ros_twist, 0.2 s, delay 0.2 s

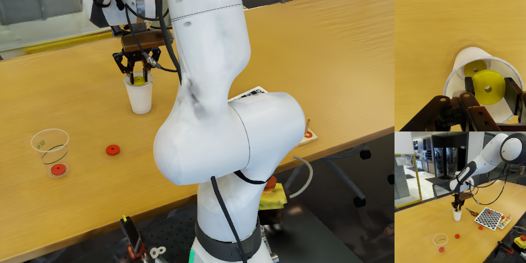R 627 -87 119, 0 3 -100, 12 99 3, 37. Camera -465 319 832, 69 -38 -62, -49 -87 -1

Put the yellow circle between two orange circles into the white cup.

twist: {linear: {x: -0.002, y: -0.002, z: -0.025}, angular: {x: 0.01, y: -0.01, z: 0.00}}
gripper: {position: 0.001}
